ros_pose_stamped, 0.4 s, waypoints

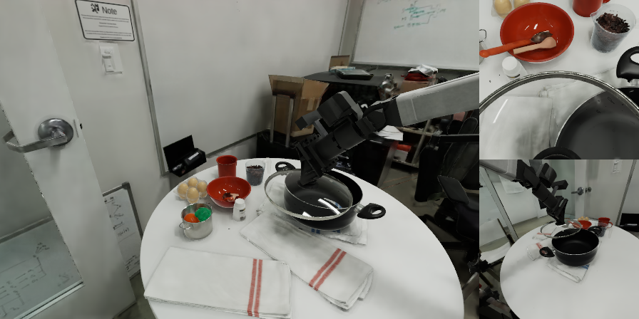R 611 -19 184, 67 -4 -74, -5 -100 0, 43. Camera 420 539 527, 55 -70 -45, -79 -62 1
pose: {position: {x: 0.6110, y: -0.0191, z: 0.1842}, orientation: {x: 0.932, y: -0.026, z: 0.362, w: 0.009}}
gripper: {position: 0.0430}

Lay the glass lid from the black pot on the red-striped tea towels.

pose: {position: {x: 0.6104, y: 0.1490, z: 0.1843}, orientation: {x: 0.922, y: 0.111, z: 0.368, w: -0.043}}
gripper: {position: 0.0000}
